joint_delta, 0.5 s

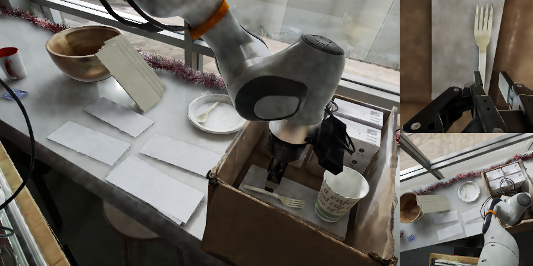R joints -39 39 4 -101 -3 139 -145, 533 -383 92, -1 2 -100, -92 -38 0, 28. Camera 134 -542 603, 52 53 -68, 73 -69 2

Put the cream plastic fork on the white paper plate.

R503540498511490535508501
